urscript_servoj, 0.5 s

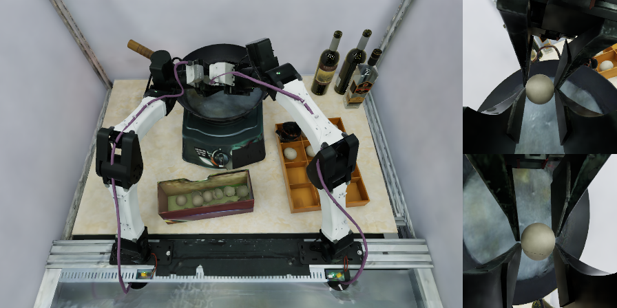R joints 29 119 126 -44 -22 -65, 490 0 274, 47 69 -55, 78 -4 62, 41. L joints -13 119 96 25 73 25, 484 24 284, 6 -100 2, -88 -6 -46, 41. Camera -154 -25 959, 48 3 -88, 0 -100 -4
servoj([0.5127, 2.0740, 2.1965, -0.7625, -0.3783, -1.1334]) # right
rq_move(133) # right
servoj([-0.2332, 2.0708, 1.6841, 0.4347, 1.2721, 0.4450]) # left
rq_move(135) # left

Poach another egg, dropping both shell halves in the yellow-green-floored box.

servoj([0.4745, 2.0602, 2.1710, -0.7610, -0.4090, -1.1574]) # right
rq_move(166) # right
servoj([-0.2039, 2.0186, 1.6733, 0.3988, 1.3015, 0.4396]) # left
rq_move(161) # left
